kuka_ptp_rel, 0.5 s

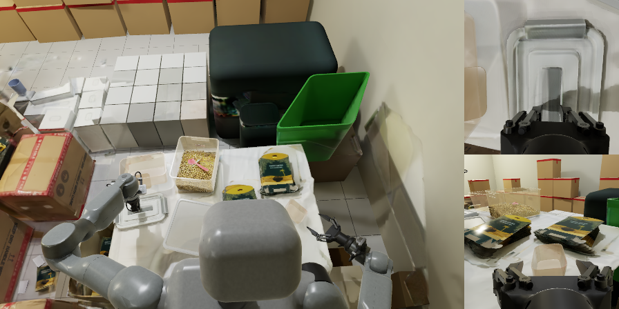R joints 83 -59 -117 83 28 14 -69, 337 -385 91, 71 64 -30, 67 -74 0, 88. L joints -6 -29 66 -75 0 25 57, 469 458 29, 6 10 -99, -98 -16 -7, 30. Camera -81 -16 1346, 54 -1 -84, -5 -100 -2

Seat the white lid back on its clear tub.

R: GRIP(88.8)
L: PTP_REL {A1 -2.53, A2 1.96, A3 -0.13, A4 -3.07, A5 0.91, A6 0.73, A7 2.70}
L: GRIP(15.3)
